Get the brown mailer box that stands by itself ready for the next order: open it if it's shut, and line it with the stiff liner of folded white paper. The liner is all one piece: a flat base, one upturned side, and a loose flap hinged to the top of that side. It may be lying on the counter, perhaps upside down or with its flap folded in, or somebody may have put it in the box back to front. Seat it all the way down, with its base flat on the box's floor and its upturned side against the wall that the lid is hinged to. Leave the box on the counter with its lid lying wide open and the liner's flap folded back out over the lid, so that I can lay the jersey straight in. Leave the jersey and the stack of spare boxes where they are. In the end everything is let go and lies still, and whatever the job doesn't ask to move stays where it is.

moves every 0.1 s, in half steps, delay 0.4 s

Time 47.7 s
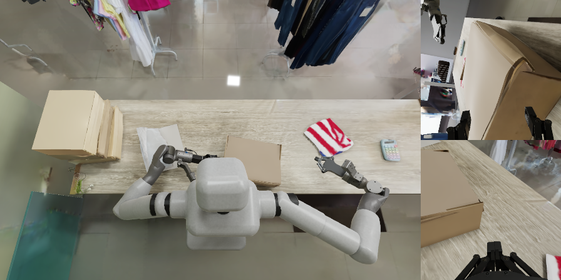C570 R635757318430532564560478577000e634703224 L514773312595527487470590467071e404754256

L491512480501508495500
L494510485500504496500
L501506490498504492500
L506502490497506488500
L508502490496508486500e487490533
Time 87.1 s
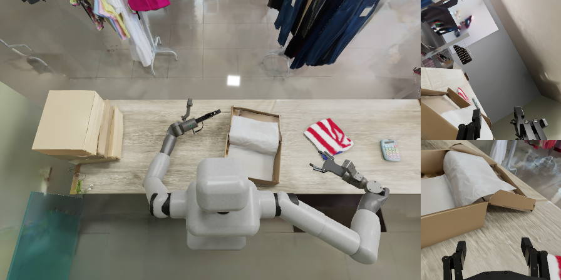C570 R635757317430532564560478577072e634703224 L516755386591476534492410457048e430765289

L467474496502500499511
L475478496
L478478499
L483480499
L485484498
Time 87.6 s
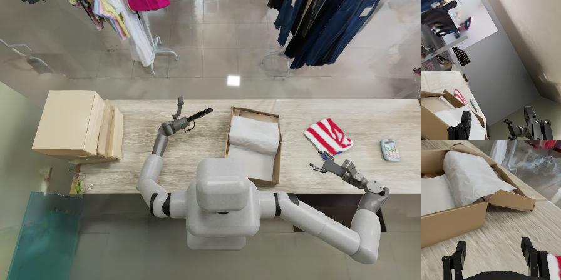C570 R635757317430532564560478577072e634703224 L505749385591476534492410457070e423763286

L487486498
L487486498
L489486497
L489486497
L492486498
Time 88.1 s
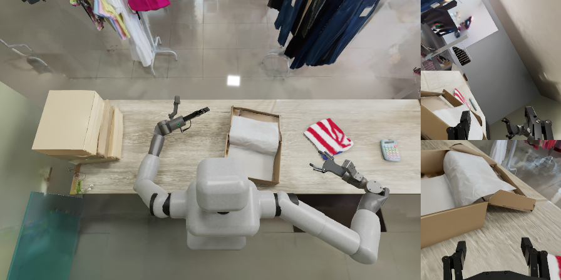C570 R635757317430532564560478577072e634703224 L501746384591477534493410457071e421761285

L493488500
L497490499
L497492499
L497492499
L497492499
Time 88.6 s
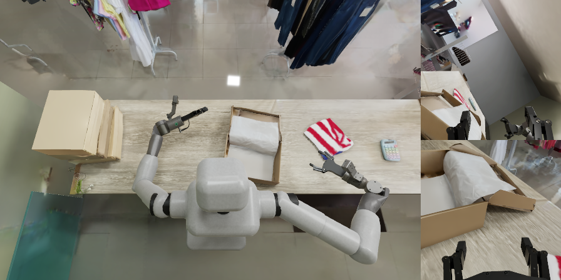C570 R635757317430532564560478577072e634703224 L499745384591477534493410457071e419761285

L497492499
L500496500
hold
hold
hold
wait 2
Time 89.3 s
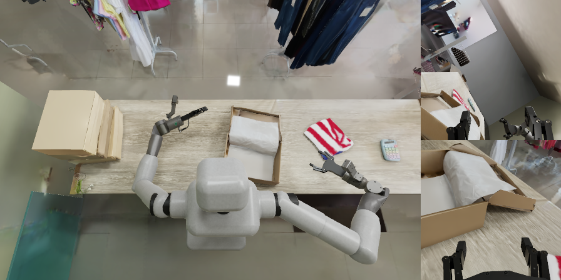C570 R635757317430532564560478577072e634703224 L499744384591476534492410457071e419761285

hold
hold
hold
hold
hold
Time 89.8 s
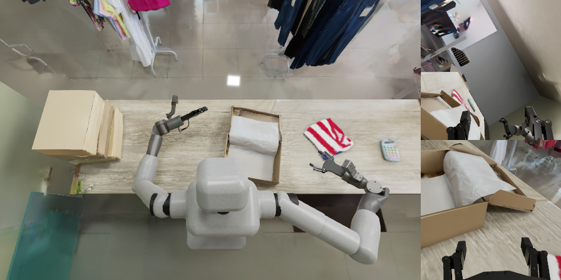C570 R635757317430532564560478577072e634703224 L499744384591476534492410457071e419761285

hold
hold
hold
